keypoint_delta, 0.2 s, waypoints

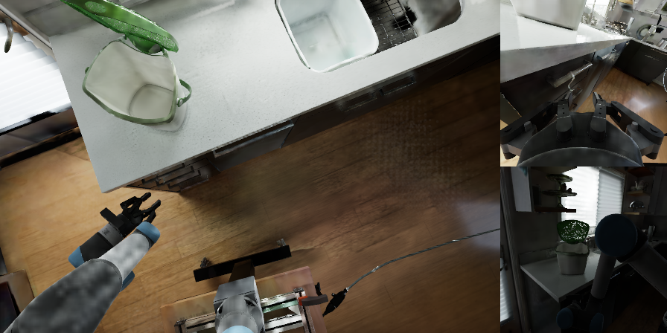R -363 991 1, 58 47 67, 81 -24 -53, 43. Camera 919, 0 99 13, 100 0 0

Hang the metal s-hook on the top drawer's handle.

R501486490497503499492505508
